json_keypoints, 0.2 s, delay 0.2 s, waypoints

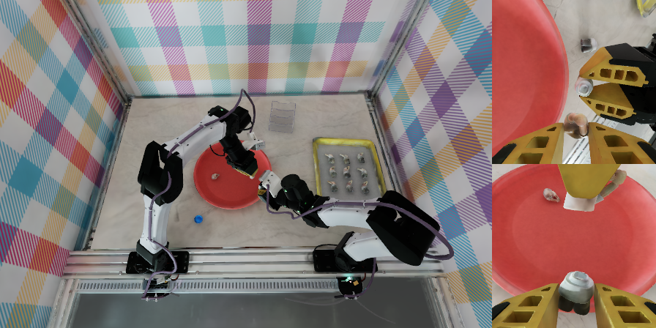R 235 -49 83, 56 63 -54, 79 -60 12, 23. L 267 -2 136, -35 -44 -82, -54 -62 56, 17. Camera -168 -3 946, 50 2 -86, -1 -100 -2
{"right": {"points": [167.3, -124.3, 147.6, 217.4, -35.7, 80.3, 251.7, -61.8, 85.5]}, "left": {"points": [310.0, 50.6, 235.1, 257.4, -13.6, 146.5, 277.6, 9.2, 125.7]}}

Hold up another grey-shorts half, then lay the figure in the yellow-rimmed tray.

{"right": {"points": [168.2, -119.0, 154.6, 228.7, -31.4, 98.3, 244.7, -43.1, 100.9]}, "left": {"points": [307.1, 46.6, 231.0, 254.0, -15.1, 142.3, 264.1, -3.0, 130.0]}}
